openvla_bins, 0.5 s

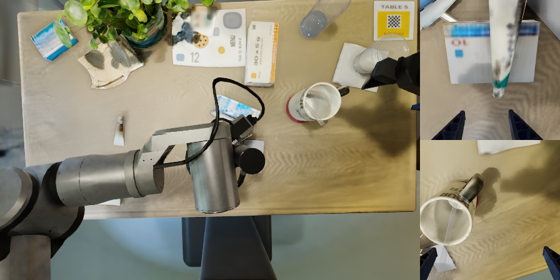R 347 -85 444, 2 -4 100, 93 38 -1, 102. L -1 29 613, 2 -5 100, 63 78 2, 43. Camera 699, -2 5 -100

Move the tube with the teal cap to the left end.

128 128 128 128 128 128 255 145 124 127 129 128 138 104
